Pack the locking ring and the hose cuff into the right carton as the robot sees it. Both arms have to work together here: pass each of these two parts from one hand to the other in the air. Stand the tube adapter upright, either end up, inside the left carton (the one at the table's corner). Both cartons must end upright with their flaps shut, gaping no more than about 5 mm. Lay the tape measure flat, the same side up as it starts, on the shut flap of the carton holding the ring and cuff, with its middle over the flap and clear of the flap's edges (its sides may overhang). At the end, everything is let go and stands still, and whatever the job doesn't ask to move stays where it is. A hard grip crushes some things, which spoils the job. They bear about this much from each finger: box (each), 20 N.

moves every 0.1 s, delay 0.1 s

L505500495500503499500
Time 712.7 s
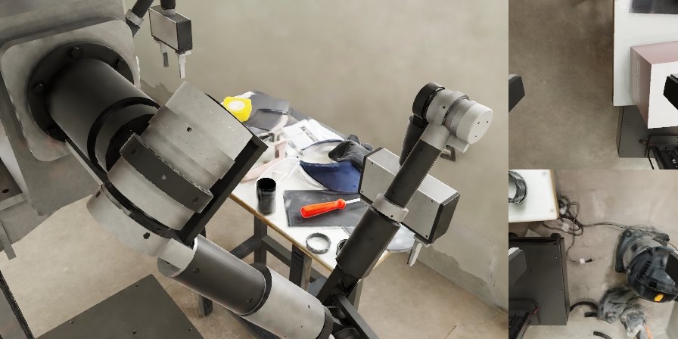C538 R560658398500600500562500421082e526653357 L439658573498600498564500423082e393648539

L511499491501507499500
L521500483502513497500
L529500475502518496500
L536500467502523495500
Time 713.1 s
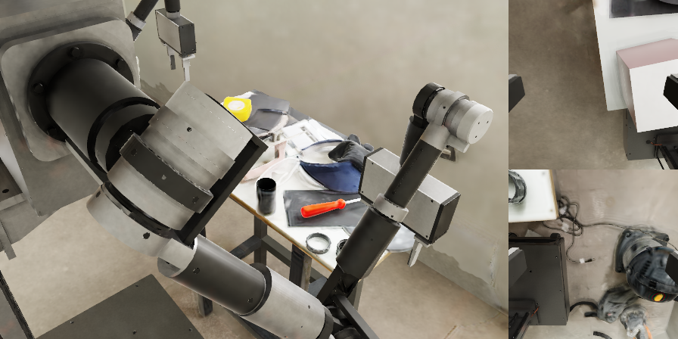C538 R560658398500600500561500421082e526653357 L446659568501600499552499415082e394649537

L542500463502526494500
L540500465502525495500
L536500468502523496500
L528501475502518496500e510499492
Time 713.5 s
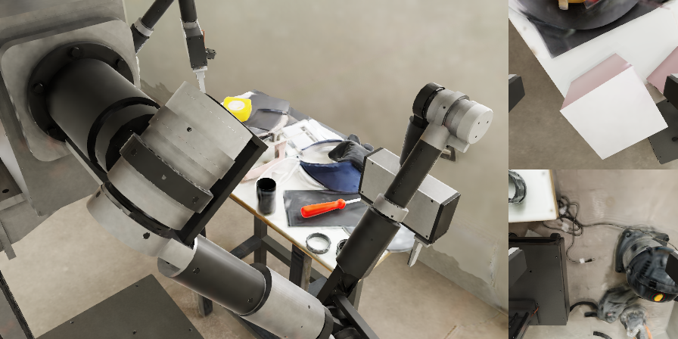C538 R560658398500600500561500421082e526653357 L462660553509600499519498402082e397649534

L522501481502515497500e507500493
L513506488501508498500
L506511494
L502506498
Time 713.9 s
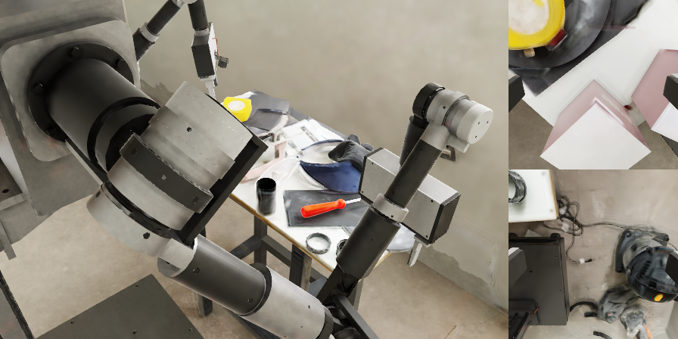C538 R560658398500600500561500421082e526653357 L471662546513599499501499400082e399649532

L500500499
hold
hold
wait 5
L499506500501500500460
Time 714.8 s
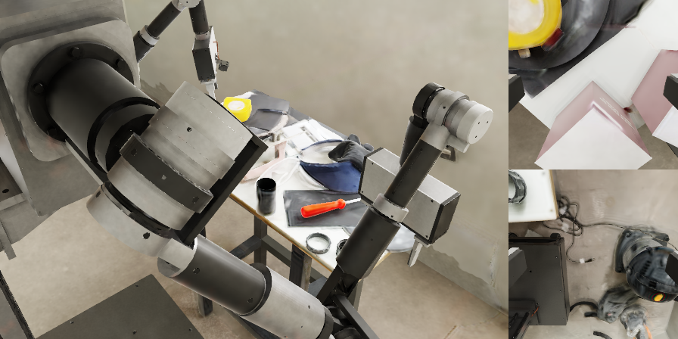C538 R560658398500600500561500421082e526653357 L471664546513599499501499400082e398650531

L497512501501500500460
L495517500500499500460
L495519500500499500460
L495519500500499501473
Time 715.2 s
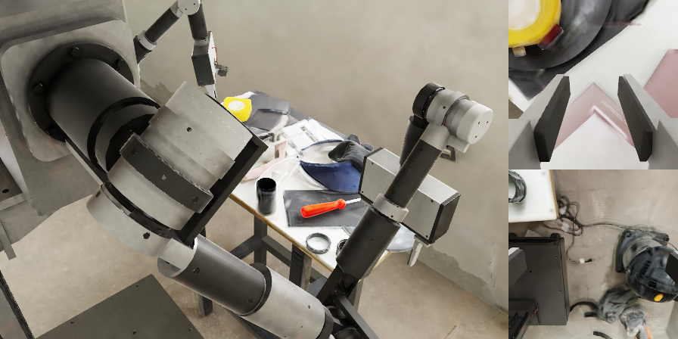C538 R560658398500600500561500421082e526653357 L470668546513599500502500400019e395652531

L495519500500499501490
L496519500
L496519500
L497517500
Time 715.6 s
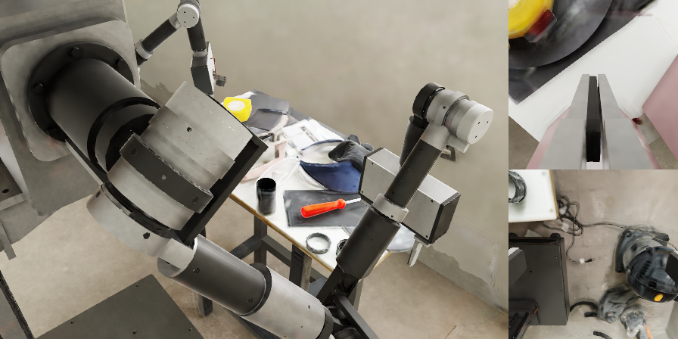C538 R560658398500600500561500421082e526653357 L468676546513599500503500400000e390655529

L497515500
L495508500e494505492
L493502499e496504492
L494493498
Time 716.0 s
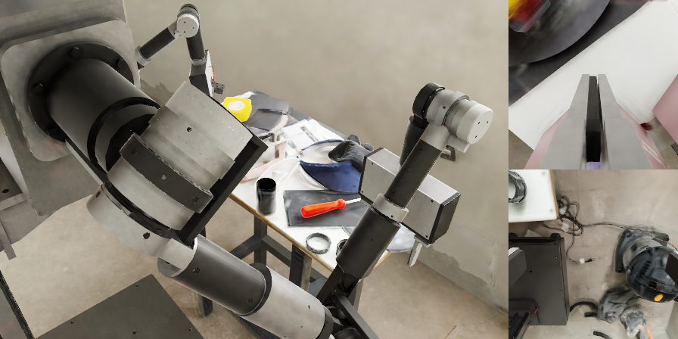C538 R560658398500600500561500421082e526653357 L467681546513599501503500400000e387656528

L495485500
L496482500
L497482500
L497482500
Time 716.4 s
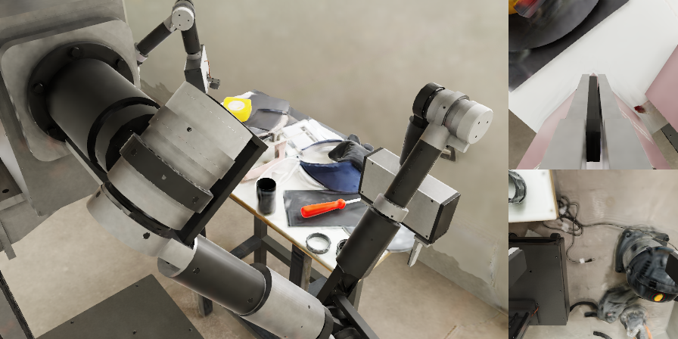C538 R560658398500600500561500421082e526653357 L464676546512599500503500400000e388656527

L496482500
L504490500
L512499501
L508502502498496504500e517494495
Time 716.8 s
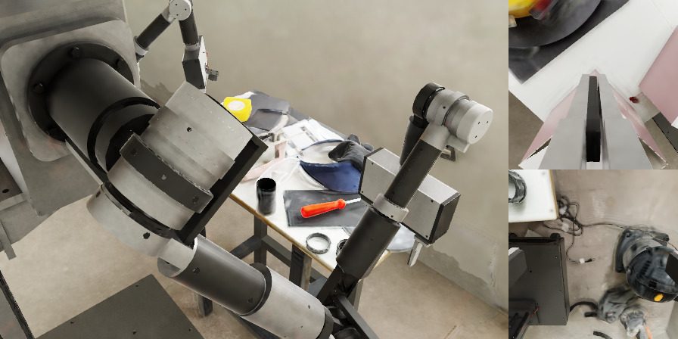C538 R560658398500600500561500421082e526653357 L464671546512599500503500400000e392654528

L501501502496492509500e522491495
L500501503493486516500
L499502505490482521500
L500501505489480523500
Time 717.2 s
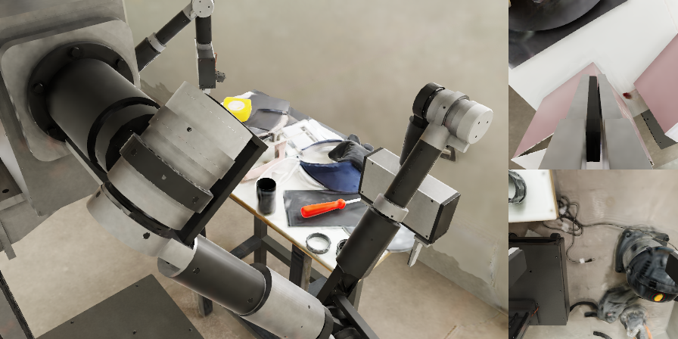C538 R560658398500600500561500421082e526653357 L464672547494600493519494402000e402649528

L500501506489479524500
L500500505489480523500e531466516
L500500505490480523500e526464521
L499500507491481523500
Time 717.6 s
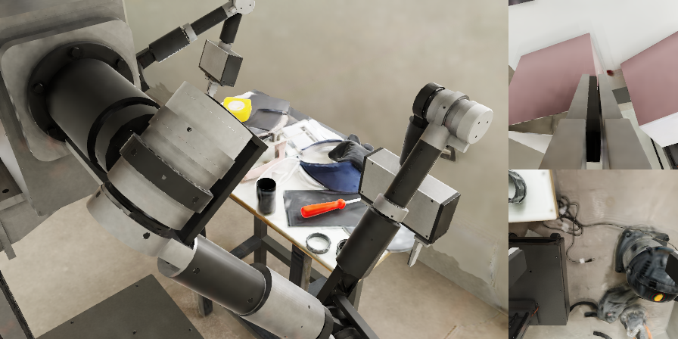C538 R560658398500600500561500421082e526653357 L464673548465589470551491415000e417636531

L499499506490482521500
L500499504493486515500
L500498503495491510500
L500499502498496505500
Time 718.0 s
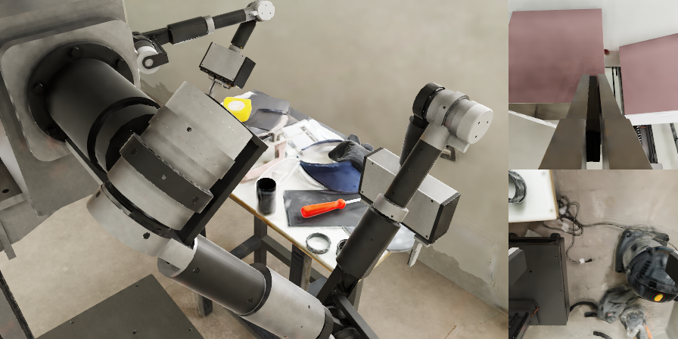C538 R560658398500600500561500421082e526653357 L463674550452573451571499429000e425622538

L501498501
hold
hold
L496499496
L493498491499500500500
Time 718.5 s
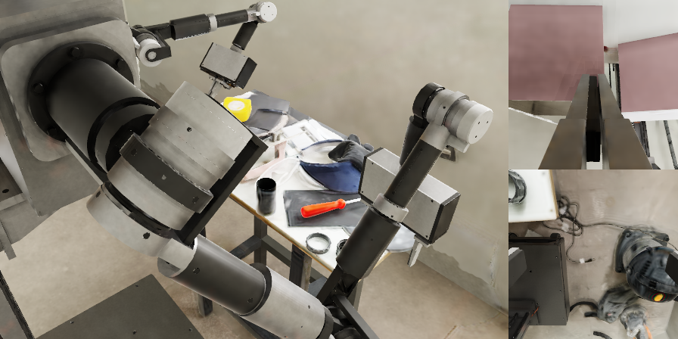C538 R560658398500600500561500421082e526653357 L463673551452571449573500431000e426620540

L493500490
L493500492
L496499495
L499498498e495503505
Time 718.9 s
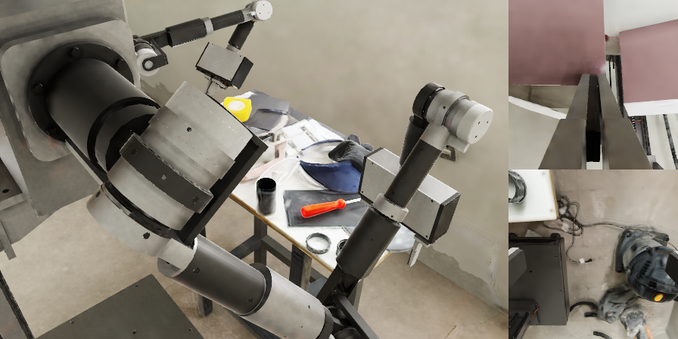C538 R560658398500600500561500421082e526653357 L460672548451571448572500431000e424625537

L497489502e495500508
L492482507
L495484505
L498488502
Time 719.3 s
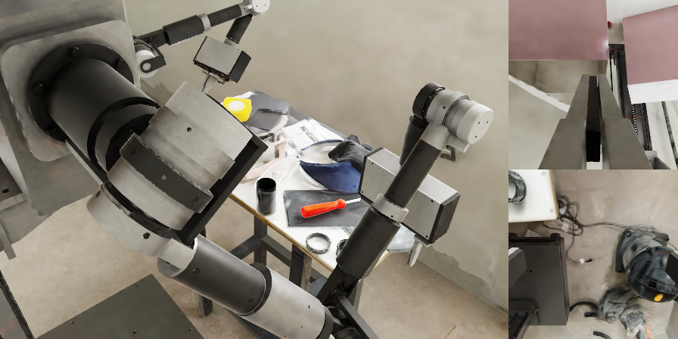C538 R560658398500600500561500421082e526653357 L459667548451571449572499431000e423625538

L504494495
L508500490500501500500
L503501488500509500500e500501500
L496500488500516500500e497504501
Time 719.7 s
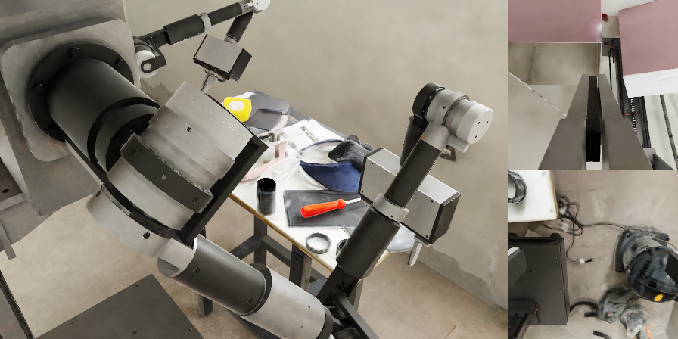C538 R560658398500600500561500421082e526653357 L460665546450570449571499429000e423626537

L490500488501523500500
L487501484500527500500
L486499488500524500500
L485497495500521501500
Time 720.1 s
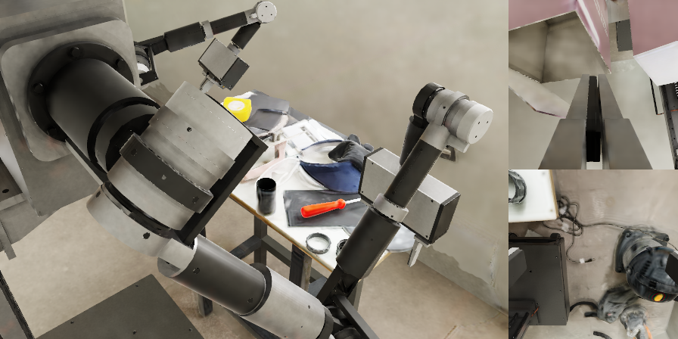C538 R560658398500600500561500421082e526653357 L456665540437571469543499410000e422629536

L487496501500517500500e490505511
L489496504500514500500e489502516
L487492509501507500500
L486488510
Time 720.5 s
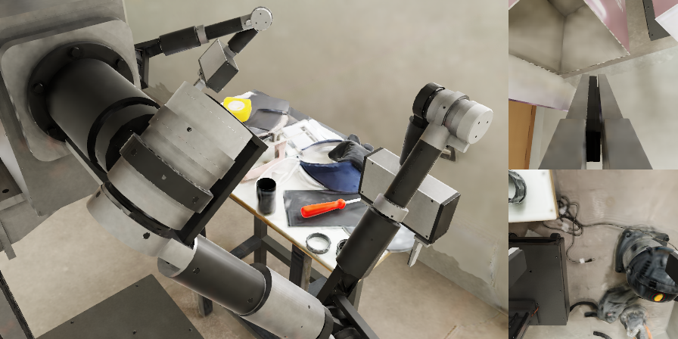C538 R560658398500600500561500421082e526653357 L450662541431571484521499402000e418631538

L480486518
L474486525e479500526
L477492522e479498526
L482497519
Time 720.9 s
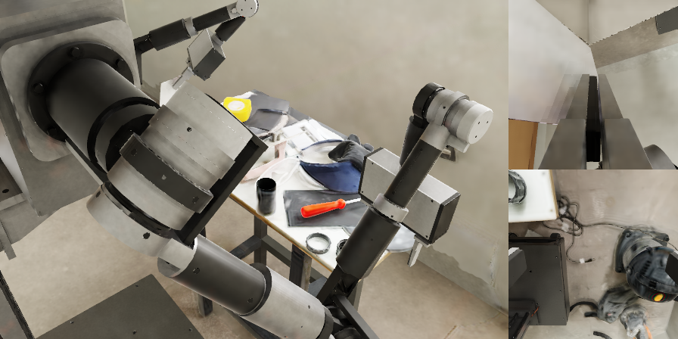C538 R560658398500600500561500421082e526653357 L441657549431571484521498402000e412632544

L491500509
L497500502
hold
hold
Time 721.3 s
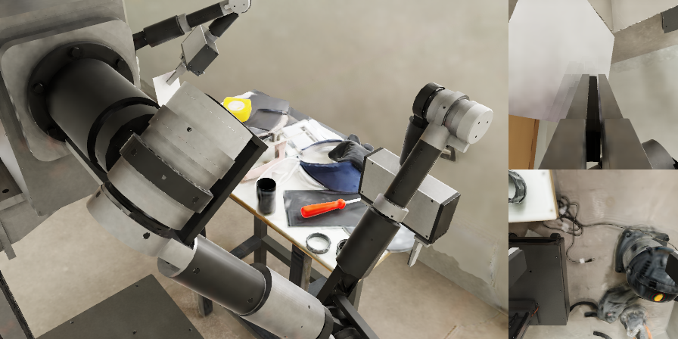C538 R560658398500600500561500421082e526653357 L438657552431571485521499402000e408632548

hold
L507496493
L513492486
L525489472501499499540
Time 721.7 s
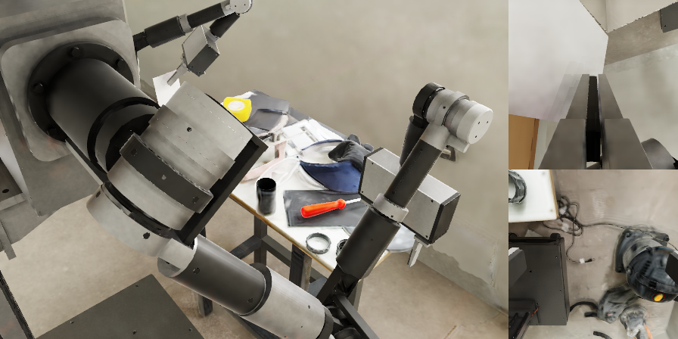C538 R560658398500600500561500421082e526653357 L439656550431571484521499402000e410632547

L535488461502498497540e528488482
L541494453502495494540e526488480
L541499452504492492532
L542501449504491491516
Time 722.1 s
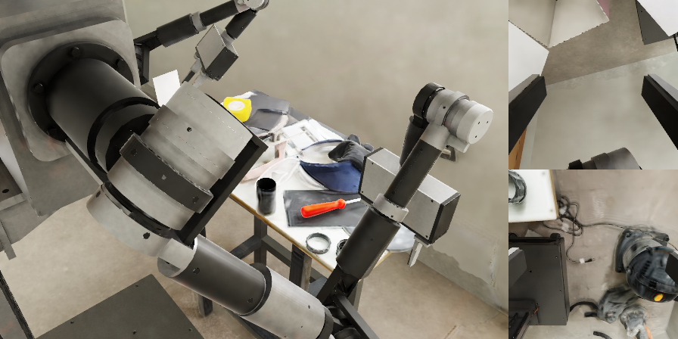C538 R560658398500600500561500421082e526653357 L454653533436575483527501404063e420629538

L542501448503491491500
L542501448503491491500e519487483
L542501449504491492500e518485488
L541501452505492492500
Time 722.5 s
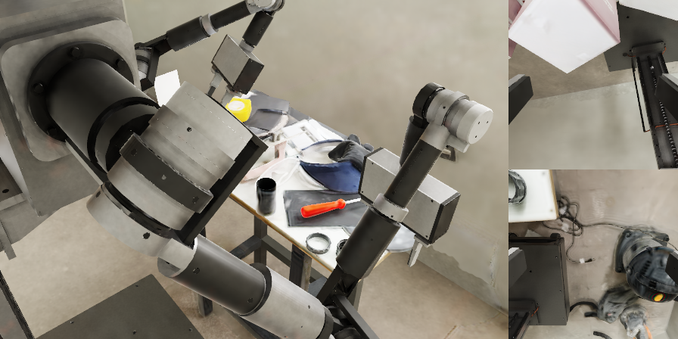C538 R560658398500600500561500421082e526653357 L473654511450584478542502409072e429626527

L542501449504492491500
L542501448504491491500
L542501449504491492500e518480484
L540505450504492492500e516474497
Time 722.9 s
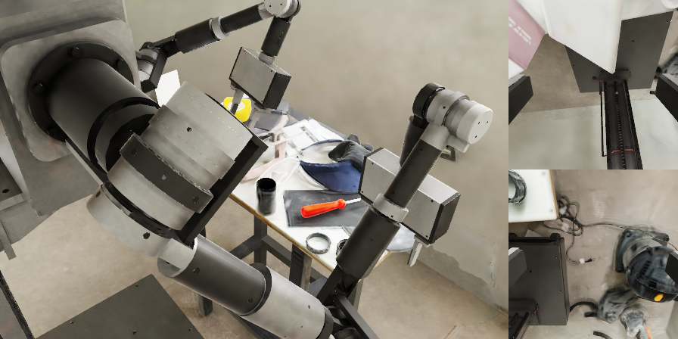C538 R560658398500600500561500421082e526653357 L491655489464591478554501416072e437620517

L538507455505492491500
L529518465504495495500
L522527473502498498500e514469503
L513524486
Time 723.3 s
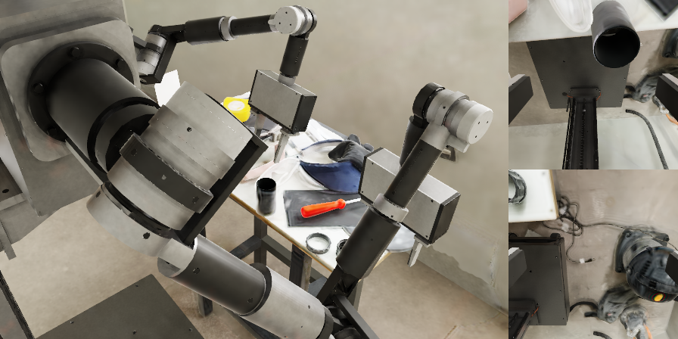C538 R560658398500600500561500421082e526653357 L506661470475594478562498422072e443610516

L507518495
L503510497
L501502501
hold
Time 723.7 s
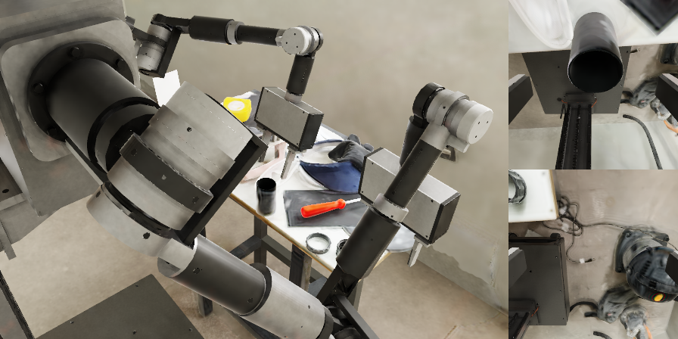C538 R560658398500600500561500421082e526653357 L509667468476595480563500423072e445604517

hold
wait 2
L495506495500500500494
L491512491500500500494
L491521491
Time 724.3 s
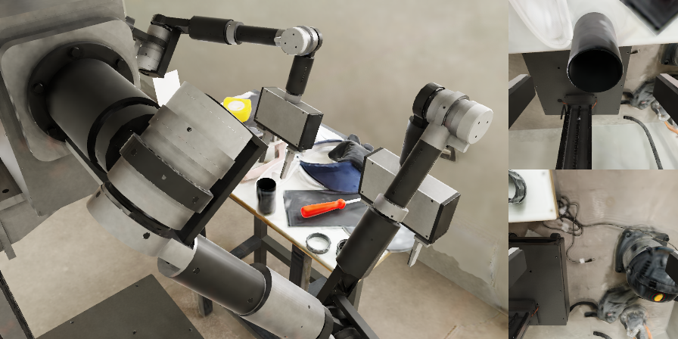C538 R560658398500600500561500421082e526653357 L508668467476595480563500422069e445605517

L492528494e491527489
L495525497e492523489
L497520496
L499510499499500500460
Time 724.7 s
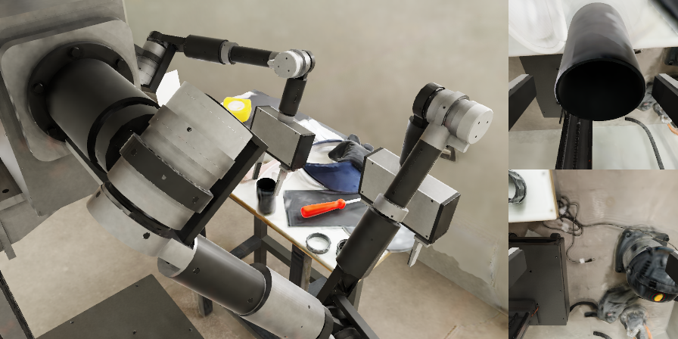C538 R560658398500600500561500421082e526653357 L505679465476595480563500422068e442613514

L499502499500500500460
L500500500500500500460
L500500500500500500460
L501500500500500500460
